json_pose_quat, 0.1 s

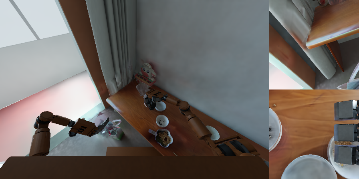R 550 -150 136, -54 -1 -84, -82 20 53, 46, tips -134 -50 133, -144 -103 129, -122 -131 125, -100 -159 117. L 447 395 112, 91 31 -26, 32 -95 -1, 121, tips -131 38 143, -217 178 106, -192 209 105, -162 233 93. Base. Camera 89 1 880, 68 0 -73, 0 -100 0
{"right": {"position": [0.550, -0.150, 0.136], "rotation": [0.223, 0.606, -0.743, -0.175], "gripper": 0.046, "thumb": [-0.134, -0.050, 0.133], "index": [-0.144, -0.103, 0.129], "middle": [-0.122, -0.131, 0.125], "ring": [-0.100, -0.159, 0.117]}, "left": {"position": [0.447, 0.395, 0.112], "rotation": [0.102, -0.783, -0.126, -0.601], "gripper": 0.121, "thumb": [-0.131, 0.038, 0.143], "index": [-0.217, 0.178, 0.106], "middle": [-0.192, 0.209, 0.105], "ring": [-0.162, 0.233, 0.093]}, "base": [0.000, 0.000, 0.000]}

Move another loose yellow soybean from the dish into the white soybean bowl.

{"right": {"position": [0.561, -0.148, 0.135], "rotation": [0.219, 0.602, -0.746, -0.181], "thumb": [-0.134, -0.050, 0.134], "middle": [-0.122, -0.131, 0.124], "ring": [-0.100, -0.158, 0.117]}, "left": {"index": [-0.216, 0.177, 0.107], "middle": [-0.191, 0.208, 0.105], "ring": [-0.161, 0.233, 0.093]}}
